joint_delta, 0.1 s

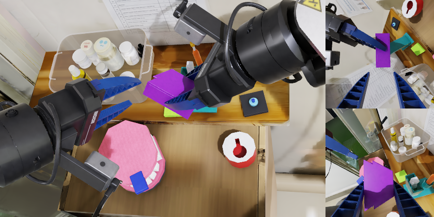R joints -76 -58 45 -78 54 -73 55, 442 -24 177, -2 82 -57, 92 -21 -34, 51. L joints -67 72 -33 -139 -120 -67 -35, 415 46 229, 67 -51 -54, -25 53 -81, 50. Camera 151 -195 717, 42 31 -85, 14 -95 -28

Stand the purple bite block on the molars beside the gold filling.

R496508493515491504505459 L486491494498502493511499
